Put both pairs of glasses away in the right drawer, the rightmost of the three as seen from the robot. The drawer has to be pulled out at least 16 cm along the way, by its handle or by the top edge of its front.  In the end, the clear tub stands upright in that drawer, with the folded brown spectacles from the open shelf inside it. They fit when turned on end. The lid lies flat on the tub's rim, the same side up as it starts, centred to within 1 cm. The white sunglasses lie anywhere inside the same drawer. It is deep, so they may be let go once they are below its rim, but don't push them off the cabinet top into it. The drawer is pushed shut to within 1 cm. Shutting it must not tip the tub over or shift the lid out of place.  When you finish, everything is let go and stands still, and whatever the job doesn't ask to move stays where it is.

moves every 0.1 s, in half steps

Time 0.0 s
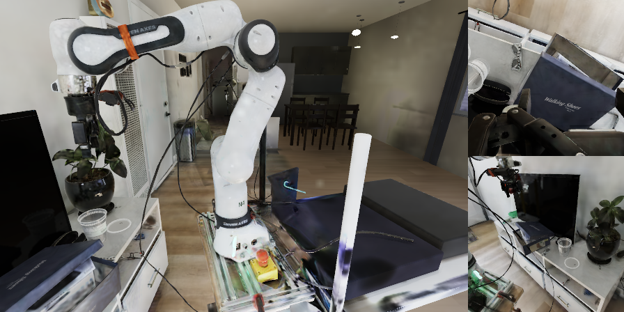C520 R389563416500600500528500404087e509486429

R501524517501510499460
R501550534500522497460
R503572549501530496460
R503584561501536496460
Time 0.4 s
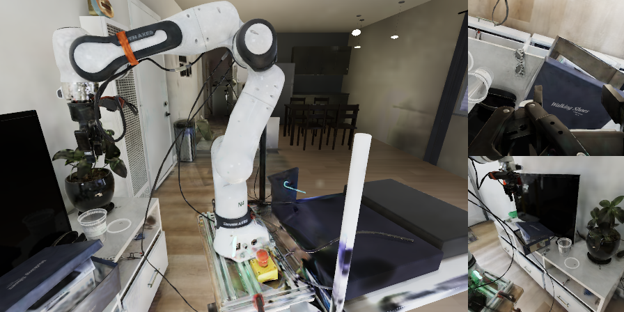C520 R389569420502600500519499402059e508486428

R503588564503538497465
R503586564504538498476
R505584562506538497486
R505584562506536497500
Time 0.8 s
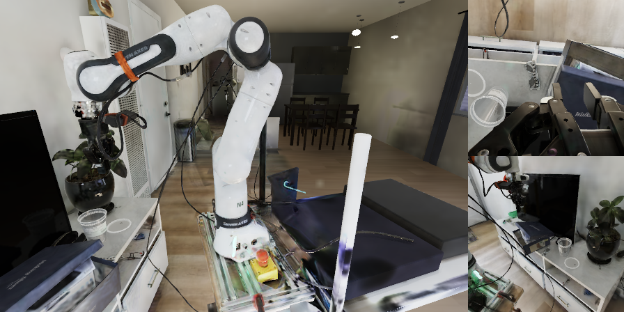C520 R390581428505600499500499400029e504485427

R505584562506536497500
R505584565506536497500
R505584565506538497500
R505584565506538497500
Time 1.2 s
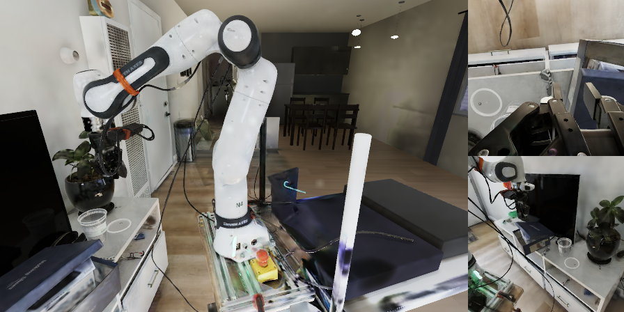C520 R390594436507600500482501402029e498484427

R505584565504538496500
R505584565504538496500
R503584564504536496500
R503584564506536497500
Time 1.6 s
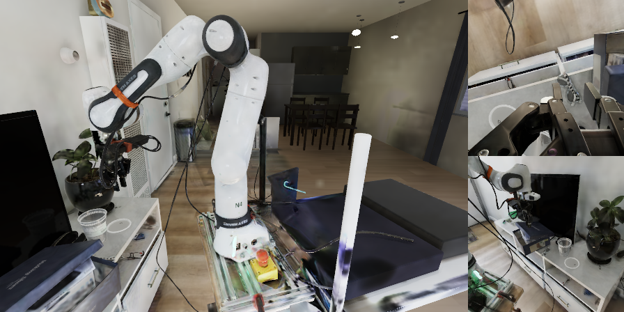C520 R391606445509600499464502407029e490484427

R505584562505538494500
R505584562505538494500
R505584562505538494500
R503584564504538496500
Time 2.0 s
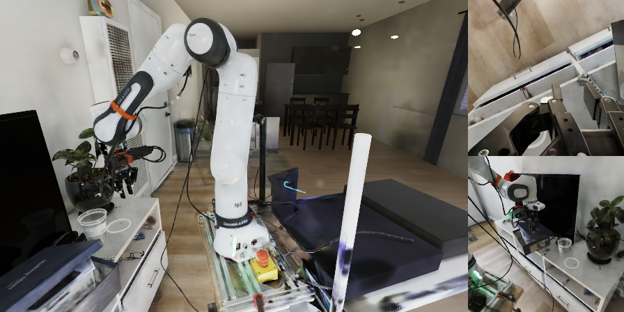C520 R392618453512599499448505415029e480485428

R502584562504538496500
R502584559503538497500
R499584557501538496500
R496584557500538497500
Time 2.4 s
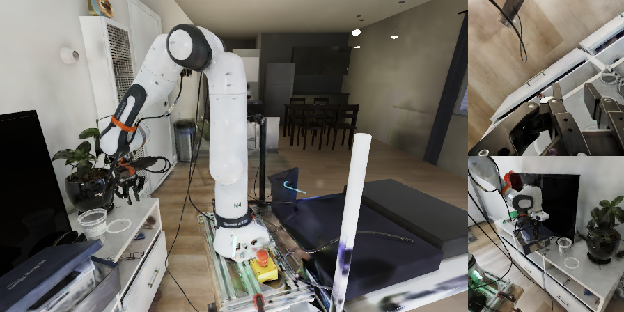C520 R393629460513599498435507424029e471487430

R493562543500528497500
R491564541501528499500
R491568541500530500500
R494578544500534500500
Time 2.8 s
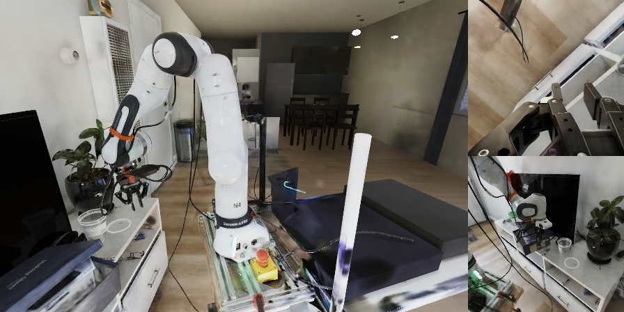C520 R394639466514599496426508434029e461491432

R497564538499526499500
R497570538499526499500
R494574538499526501500
R496584540497528503500
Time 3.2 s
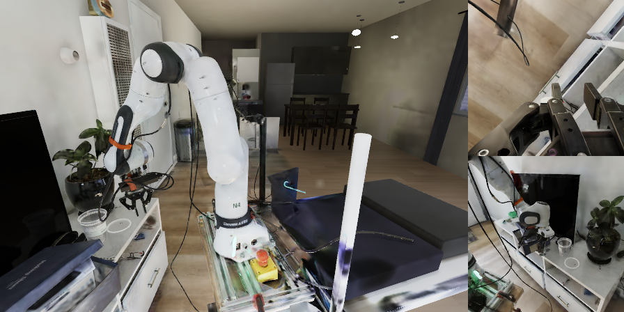C520 R395651471513599493416508446029e451496435

R495568531497522503500
R497574527496520504500
R494578524495520506500
R495588526493522507500
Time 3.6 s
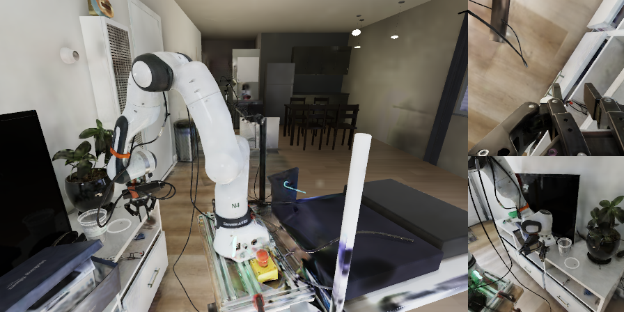C520 R395662475511599491410506456029e443503439

R496570521495516506500
R498576520495516506500
R495580517493516507500
R496590516490518510500
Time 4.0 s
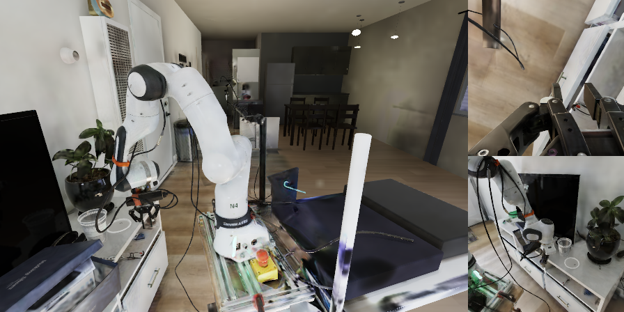C520 R397673477508599487406503465029e437510446

R495572514492514509500
R498578514493514510500
R496582510493514513500
R496592507492516514500
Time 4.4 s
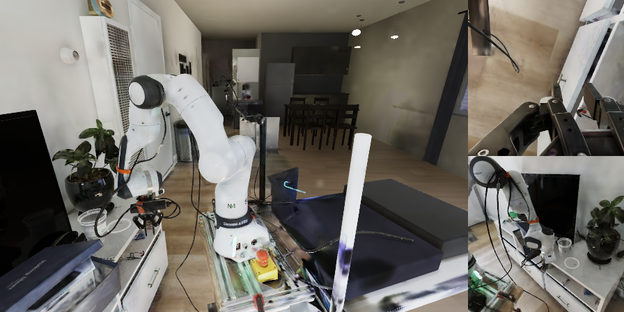C520 R398685479502599484404498472029e434518454

R497574506492512512500
R499578507491512513500
R496582507492512514500
R496592504492514517500
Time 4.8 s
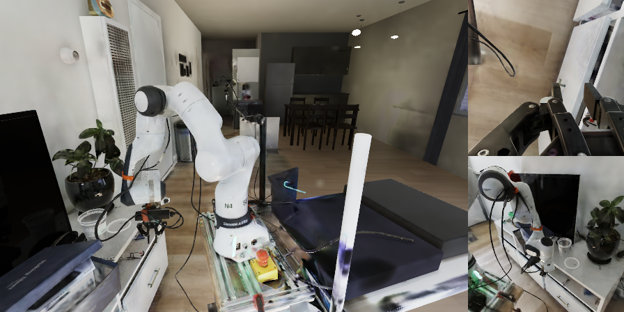C520 R399696479496598480403492479029e434528466

R496574504493512513500
R496578504492512514500
R496582504492514514500
R494592503491516519500
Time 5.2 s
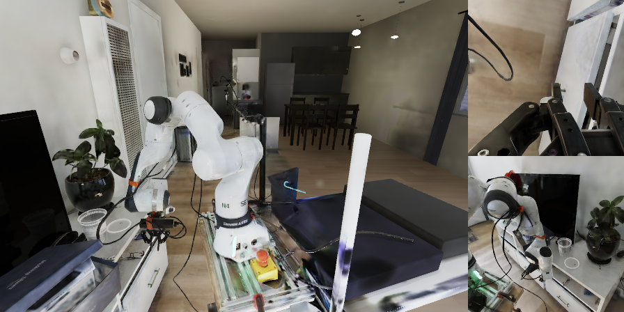C520 R400707479489597477402485485029e438540477

R496574504492512514500
R487580505493514516500
R475584506495516517500
R465592503495520520500
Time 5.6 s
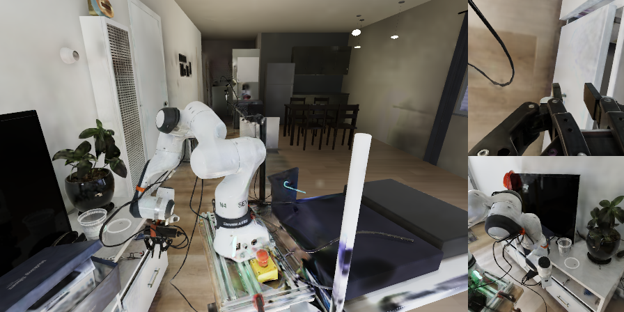C520 R400719479481595475403479493029e444553487

R470572502496516516500
R456568506498516514500
R437562506500518514500
R421558505502518516500
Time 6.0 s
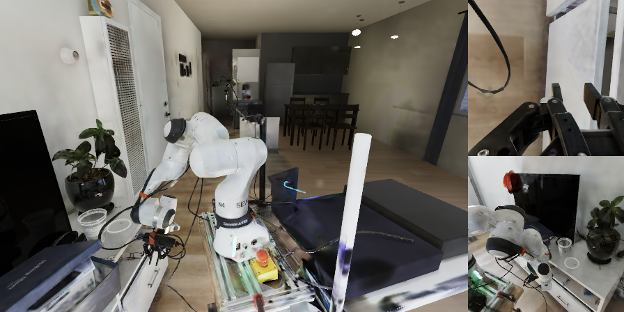C520 R394728478473593475404473502029e449567492

R434548503503516514500
R442544503502514513500
R451538506503514511500
R454532509502514510500
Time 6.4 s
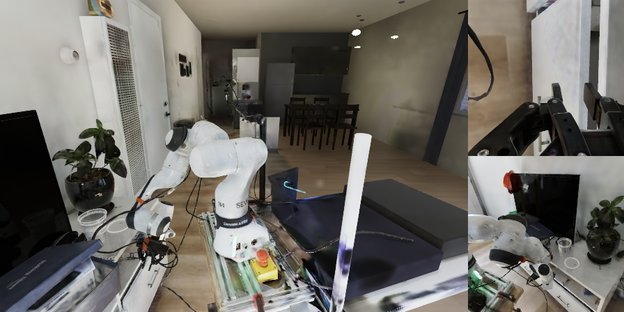C520 R386734477467592478406468508029e450577491

R458526507502512510500
R463522507500510508500
R469518507502508507500
R473514508500508506500
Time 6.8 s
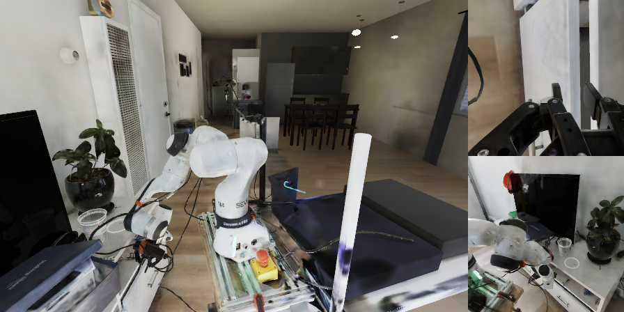C520 R381737477463591480407465512029e450582490

R476512505502508504500
R476512505502506504500
R477512504502506504500
R483510503502506504500
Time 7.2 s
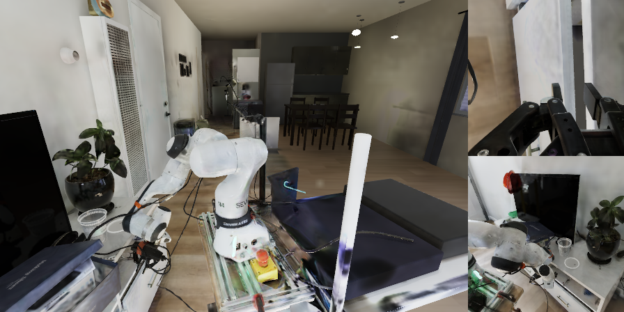C520 R378738478461590481408464514029e450585490

R489506503
R493504504
R496502504
R496500504
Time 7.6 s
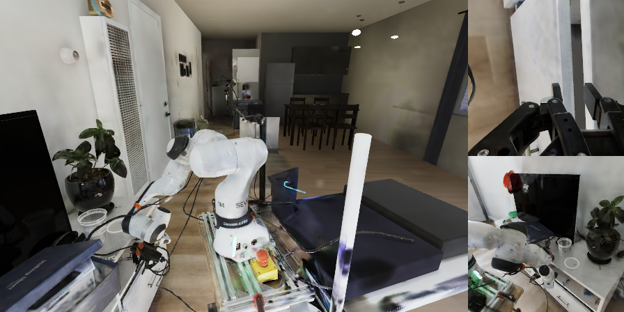C520 R377739478461590482408463515029e450587489

R496500504
hold
hold
hold
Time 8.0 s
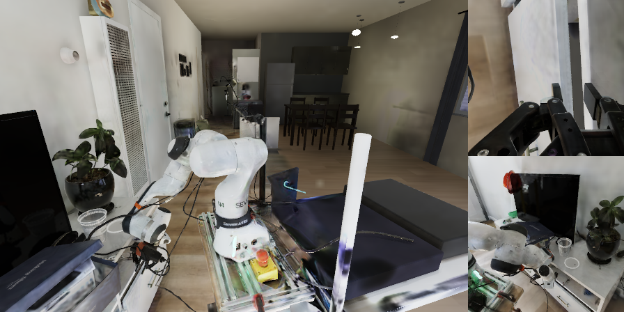C520 R377739478460590482409462516029e451587490

hold
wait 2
R497508497
R496518496
R493526493
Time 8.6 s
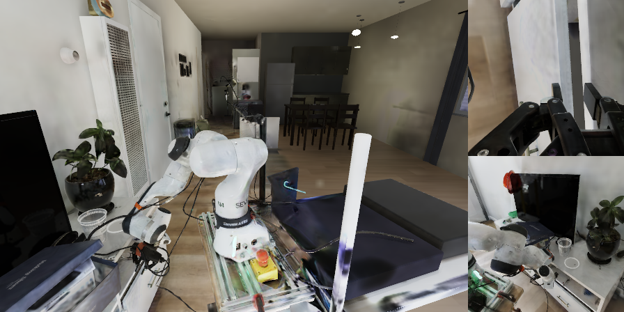C520 R377740478459590482409462516029e451588489

R490532490
R487534491
R486534492
R486530495
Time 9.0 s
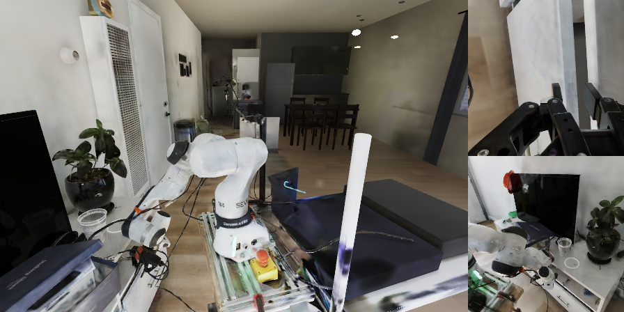C520 R376744477459590483409462516029e450592487

R486528498
R487524499
R489524500
R487524499
